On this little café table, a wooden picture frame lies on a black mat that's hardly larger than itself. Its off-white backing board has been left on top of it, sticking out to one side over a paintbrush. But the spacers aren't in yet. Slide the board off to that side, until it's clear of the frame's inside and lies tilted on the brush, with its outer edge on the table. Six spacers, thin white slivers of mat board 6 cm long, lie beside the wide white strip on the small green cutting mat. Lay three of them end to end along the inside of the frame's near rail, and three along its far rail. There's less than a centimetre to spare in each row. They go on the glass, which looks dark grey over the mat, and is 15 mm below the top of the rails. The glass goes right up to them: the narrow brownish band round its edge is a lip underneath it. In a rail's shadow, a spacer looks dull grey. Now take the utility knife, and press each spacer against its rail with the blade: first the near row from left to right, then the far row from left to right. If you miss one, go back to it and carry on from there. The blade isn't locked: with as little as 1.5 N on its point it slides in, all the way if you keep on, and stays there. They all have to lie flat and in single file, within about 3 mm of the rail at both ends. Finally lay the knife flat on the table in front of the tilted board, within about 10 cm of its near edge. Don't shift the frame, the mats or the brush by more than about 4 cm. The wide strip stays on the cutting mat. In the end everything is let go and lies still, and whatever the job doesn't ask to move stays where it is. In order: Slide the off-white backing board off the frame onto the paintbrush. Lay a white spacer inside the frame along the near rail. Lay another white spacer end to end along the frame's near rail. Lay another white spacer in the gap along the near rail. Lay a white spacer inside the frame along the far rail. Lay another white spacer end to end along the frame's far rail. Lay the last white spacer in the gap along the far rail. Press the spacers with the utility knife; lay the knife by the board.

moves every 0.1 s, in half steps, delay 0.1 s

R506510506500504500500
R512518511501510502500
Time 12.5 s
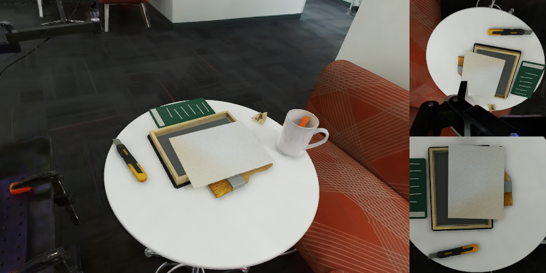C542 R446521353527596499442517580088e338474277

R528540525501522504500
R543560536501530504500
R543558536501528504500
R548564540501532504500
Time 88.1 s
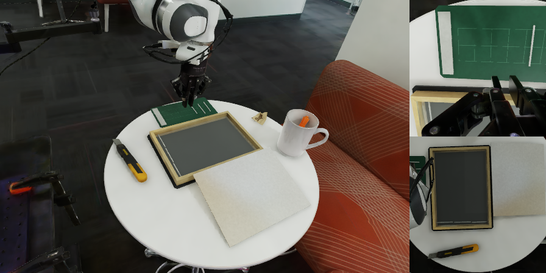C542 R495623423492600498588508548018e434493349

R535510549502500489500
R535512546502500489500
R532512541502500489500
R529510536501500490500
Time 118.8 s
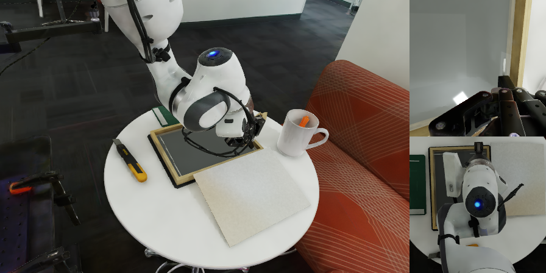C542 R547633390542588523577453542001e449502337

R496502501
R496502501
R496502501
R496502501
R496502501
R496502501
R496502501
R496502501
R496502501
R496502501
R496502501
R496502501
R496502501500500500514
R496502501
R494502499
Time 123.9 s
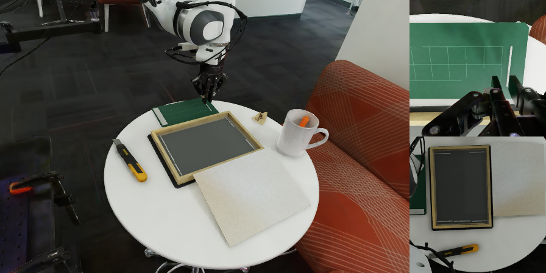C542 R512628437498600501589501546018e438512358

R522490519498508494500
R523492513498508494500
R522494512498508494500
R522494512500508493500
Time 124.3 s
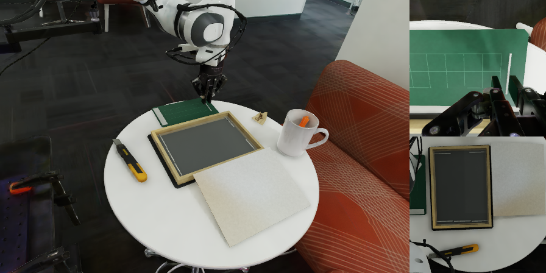C542 R511631439497600500589502546018e438516359

R522490512500508493500
R523484513500508493500
R523478513500508493500
R523476513500508493500
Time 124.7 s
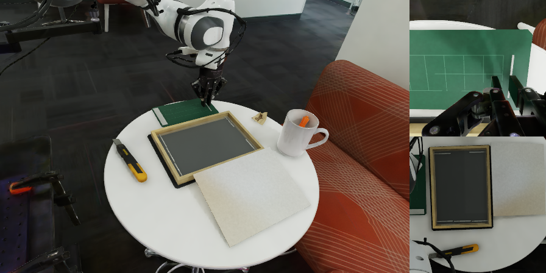C542 R511633439497600500589503546018e439518359

R523474513500508493500
R522474512500508493500
R517478508498508494500
R513486501497504495500
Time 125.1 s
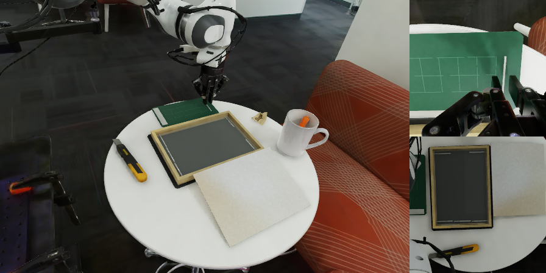C542 R513630441499600501590501544018e438518359

R508494497
R505500497
R502502496
R502504496
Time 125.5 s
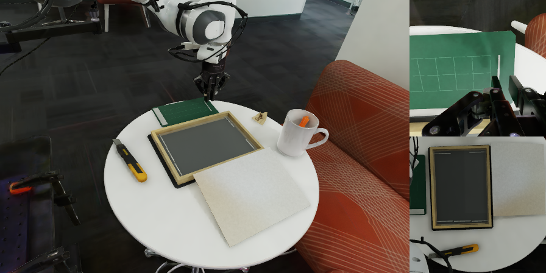C542 R514629441500600500590500543018e438518360

R502502496
hold
hold
hold
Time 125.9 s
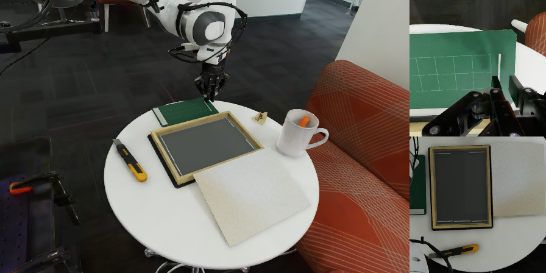C542 R514630440500600500590500543018e438518360

hold
R499506498
R497514499
R496520498
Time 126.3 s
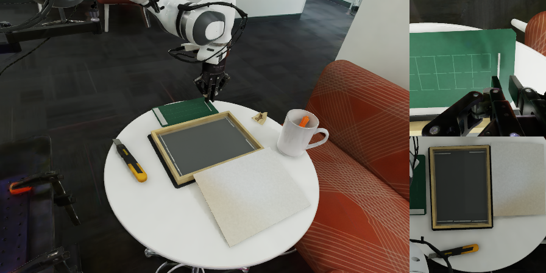C542 R514630440500600500590500543018e438519360

R497524499
R498518501
R499514503
R502512506
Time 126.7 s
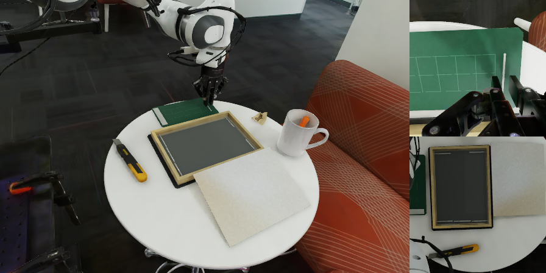C542 R513633439499600498590501543018e438520360

R502512506
R503512508
R503512508
R504512509505500497500
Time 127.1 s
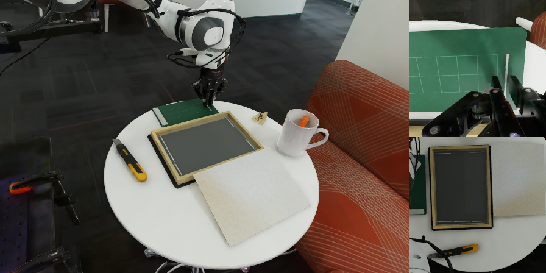C542 R513634439499600498590502543018e438520360

R504510509505500497500
R504510509505500497500
R504508509
R504508509
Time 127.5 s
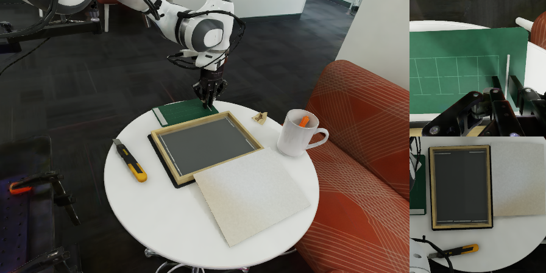C542 R513635439499600498590502543018e438521360

R504508509
R504506509
R505506508
R505504508
R504504509
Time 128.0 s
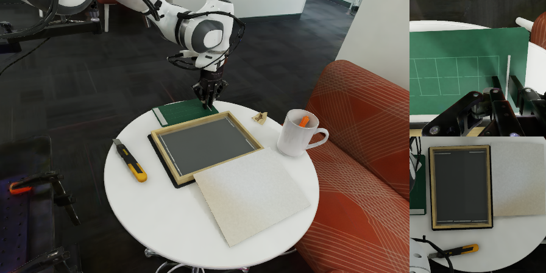C542 R513635439499600499590501543018e438521360

R503504508
R501504504
R498504501
R497504499
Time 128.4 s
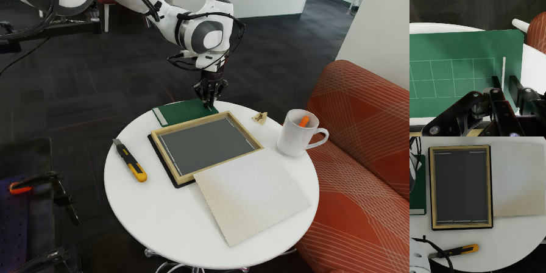C542 R514635440501600500590499543018e438521360

R497504499
R497504499
R497504499
R497504499
R497504499
R497504499
R497504499501502502482
R497504499501502502482
R497504499501502502486
